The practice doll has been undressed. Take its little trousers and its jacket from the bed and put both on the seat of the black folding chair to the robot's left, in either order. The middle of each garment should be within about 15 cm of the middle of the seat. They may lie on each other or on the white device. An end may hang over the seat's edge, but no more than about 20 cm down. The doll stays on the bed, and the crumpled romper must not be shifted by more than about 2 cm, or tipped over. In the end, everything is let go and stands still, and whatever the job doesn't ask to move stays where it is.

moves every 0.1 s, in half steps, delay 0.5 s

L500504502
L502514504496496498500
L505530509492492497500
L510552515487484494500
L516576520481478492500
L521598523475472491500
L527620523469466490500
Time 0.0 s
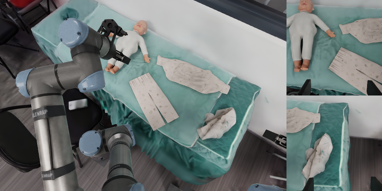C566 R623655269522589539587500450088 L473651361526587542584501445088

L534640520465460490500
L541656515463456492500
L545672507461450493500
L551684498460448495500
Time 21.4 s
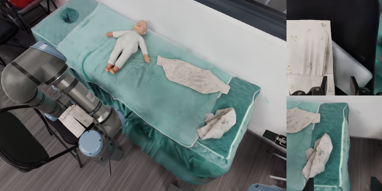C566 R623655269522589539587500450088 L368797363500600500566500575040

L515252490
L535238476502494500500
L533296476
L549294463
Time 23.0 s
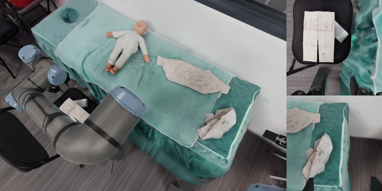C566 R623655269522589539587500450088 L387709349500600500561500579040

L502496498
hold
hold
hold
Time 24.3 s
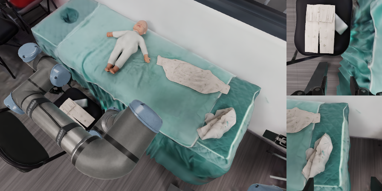C566 R623655269522589539587500450088 L395700344500600500560500580040

L589500649500494500500
L617506667500494500500
L648514681500492500500
L683522689500492500500
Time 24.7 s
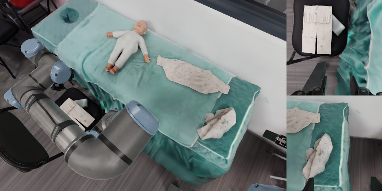C566 R623655269522589539587500450088 L397699349500600500559500580040

L652520647500494500500
L680528644500494500500
L715538640500494500500
L679534608
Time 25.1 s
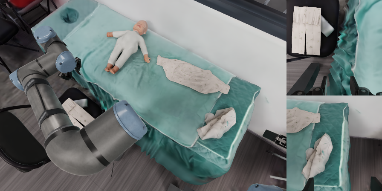C566 R623655269522589539587500450088 L406699366500600500557500582040

L721544609500494500500
L760556601500492500500
L715548576
L758560567500494500500
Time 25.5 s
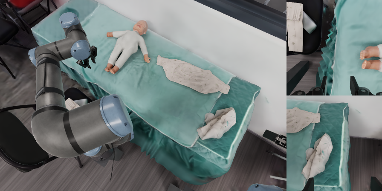C566 R623655269522589539587500450088 L426701386500600500555500584040

L694548543
L740560532500496500500
L784574513500494500500
L737564506
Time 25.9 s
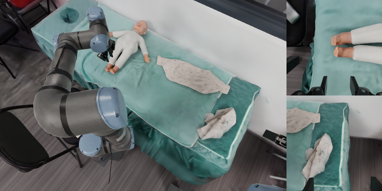C566 R623655269522589539587500450088 L451706400500600500553500585040

L774576484500494500500
L702558481
L736572459500496500500
L763584436500494500500
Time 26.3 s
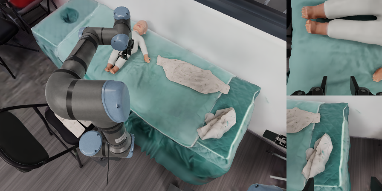C566 R623655269522589539587500450088 L478712406500600500551500586040

L716570443
L735580419
L737584401500496500500
L687568417
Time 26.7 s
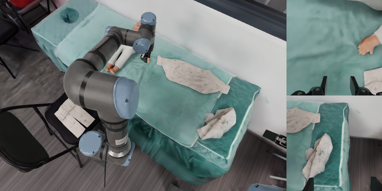C566 R623655269522589539587500450088 L508720406500600500549500587040

L689572403500496500500
L677570398
L668568393
L647562400500496500500
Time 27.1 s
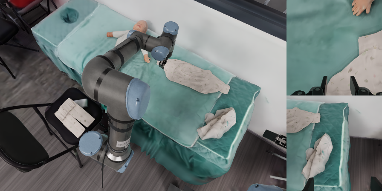C566 R623655269522589539587500450088 L536729399500600500547500588040

L610550420
L573534446
L542522467
L522512482
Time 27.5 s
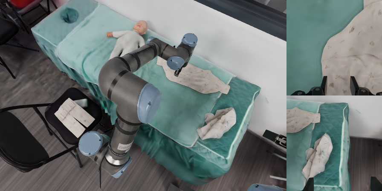C566 R623655269522589539587500450087 L560737388500600500546500589040

L511508491
L504506496
L502504498
hold
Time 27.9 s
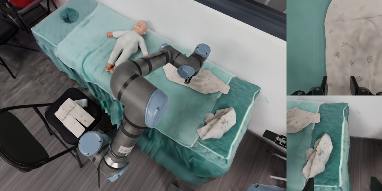C566 R623655269522589539587500450087 L574743378500600500544500590040

hold
hold
hold
hold
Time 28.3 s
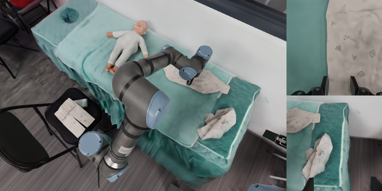C566 R623655269522589539587500450087 L576744377500600500544500590040

L496504498
L495510495
L491514493
L489516491
L489516491
L491514493500502500500
L491512493
L491510495
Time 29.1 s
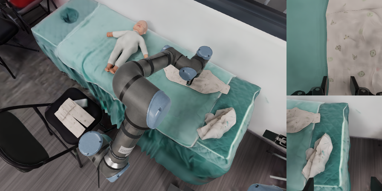C566 R623655269522589539587500450087 L576745376500600500544500590040

L493508495
L493506495
L493506495
L492504497
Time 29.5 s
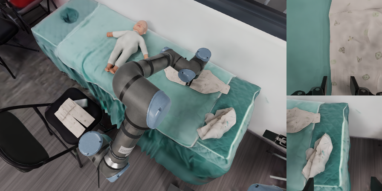C566 R623655269522589539587500450087 L575747375500600500544500590040

L494504497
L494504497
L494504497
L494504497
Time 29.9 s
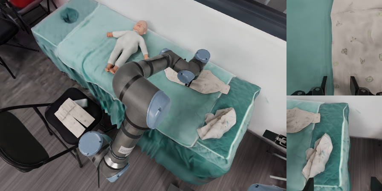C566 R623655269522589539587500450087 L575749374500600500545500589040

L494504497
L494504497
L494504497
L494502497
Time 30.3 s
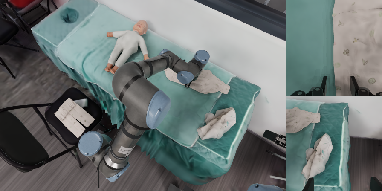C566 R623655269522589539587500450087 L574750374500600500545500589040

L494502497500502500500
L494502499
L494500499
L496500500
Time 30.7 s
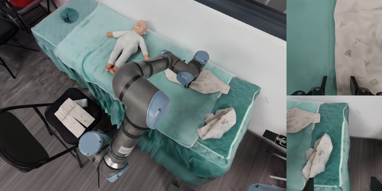C566 R623655269522589539587500450087 L574750373500600500545500589040

L496498502
hold
hold
hold
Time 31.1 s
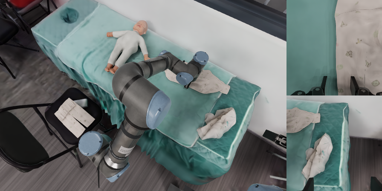C566 R623655269522589539587500450087 L573751373500600500546500589040

hold
hold
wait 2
L500502498500500500460
L500502498500500500460
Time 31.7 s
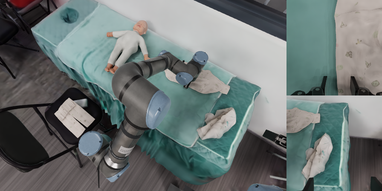C566 R623655269522589539587500450087 L573751373500600500546500589040

L500502498500500500460
L502500500
L500502498500500500474
L502502500500500500488
L500502500500500500491
L502502500500500500491
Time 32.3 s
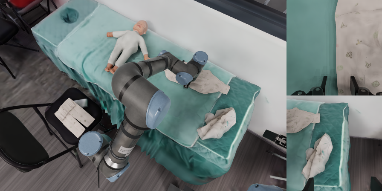C566 R623655269522589539587500450087 L573751373500600500546500589033

L500502500500500500491
hold
hold
hold
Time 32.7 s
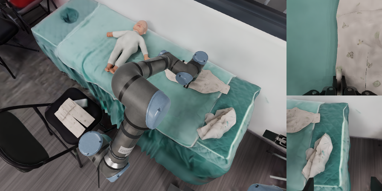C566 R623655269522589539587500450087 L573751373500600500546500589009

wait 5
L507482511502500498491
L523432543507500495491
L541356583515500490491
L557264628526500485491
L547286614524500487491
L545224628530500483491
L529286594524500487491
L522228603530500485491
L513288576523500489491
L505234579528500487491
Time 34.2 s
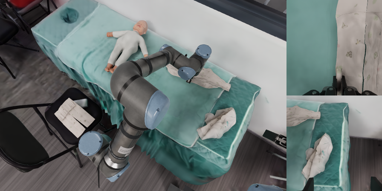C566 R623655269522589539587500450087 L577738381503600505546494589009

L499292558521500488491
L489256555524500487491
L482254546526498487491
L479282538521498488491
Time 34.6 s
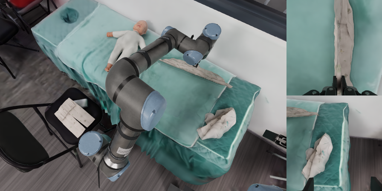C566 R623655269522589539587500450087 L582710394509598516545482587009

L481336526517498492491
L486394514511500495491
L491440507506500497491
L494466503
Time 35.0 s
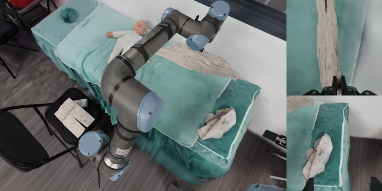C566 R623655269522589539587500450087 L582683402513596525544472585009

L496480504
L496486502
L496490502
L498494502
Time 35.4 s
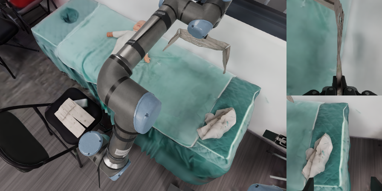C566 R623655269522589539587500450087 L580662405517593532543464583009

hold
hold
hold
hold
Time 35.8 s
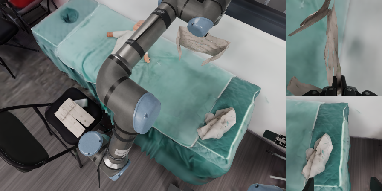C566 R623655269522589539587500450087 L580660406517593533543463583009

hold
hold
L496502504
L476502517500500504491
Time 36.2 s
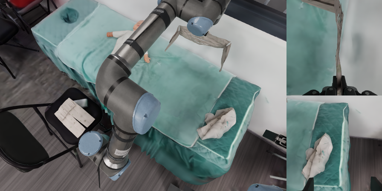C566 R623655269522589539587500450087 L580659406517593533542462582009

L445502538
L406504561499500508491
L361504584499502512491
L317504603498502516491
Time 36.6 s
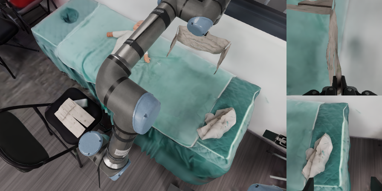C566 R623655269522589539587500450087 L580659406517593533542462582009

L273504618498502518491
L314504593498502514491
L281506595498502516491
L247506593496502518491
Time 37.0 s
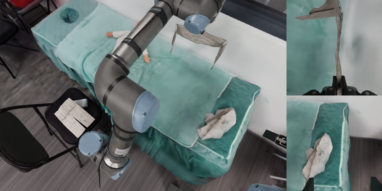C566 R623655269522589539587500450087 L574659410516593533543463582009

L292506572496502514491
L248508573494502515491
L206510566492504517491
L258508550492504513491
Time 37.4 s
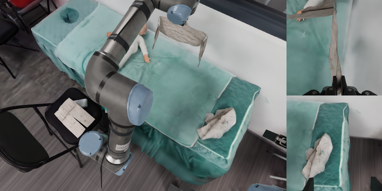C566 R623655269522589539587500450087 L551659423510594533546467582009

L213510541490504515491
L286508523493504511491
L237512511490504513491
L191514492488504515491
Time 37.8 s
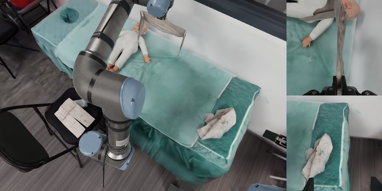C566 R623655269522589539587500450087 L524660433504595531549471582009

L242512488488504513491
L200516465486504513491
L280512468489504509491
L239516443487504509491
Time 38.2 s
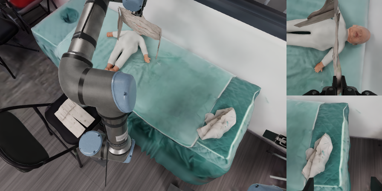C566 R623655269522589539587500450087 L492661439499596528552476582009

L304514451489504505491
L257518423487504507491
L221522389483506506491
L270518402487504505491
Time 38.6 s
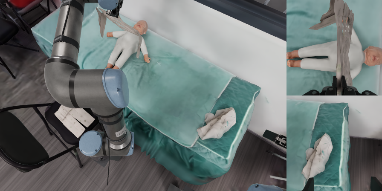C566 R623655269522589539587500450087 L459662438494597524554483582009

L247522372485506504491
L319518398490504501491
L296522367486506500491
L282526335486506498491
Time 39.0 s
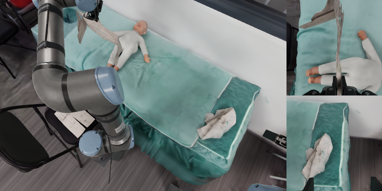C566 R623655269522589539587500450087 L431664432491598519556489582009

L323522360488504499491
L314526331486506498491
L319530310486506496491
L359524344488506497491
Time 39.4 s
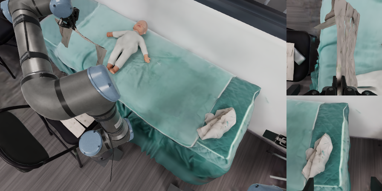C566 R623655269522589539587500450087 L402666419490599514558495581009

L360528322489506495491
L369530309491506493491
L374534290491506491491
L385536279491506491491
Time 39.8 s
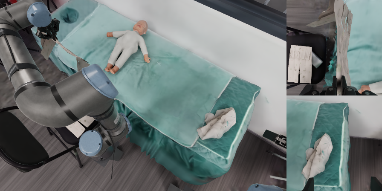C566 R623655269522589539587500450087 L378669401490599509560499580009

L403536283493506491491
L423536296495506491491
L441532316495506491491
L458530340497506492491
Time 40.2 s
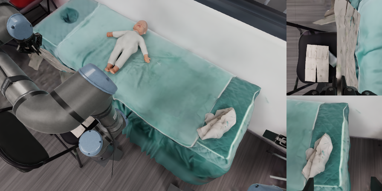C566 R623655269522589539587500450087 L360672380492600504562502579009

L471526366497504492491
L480520395499504494491
L489516424
L493510453
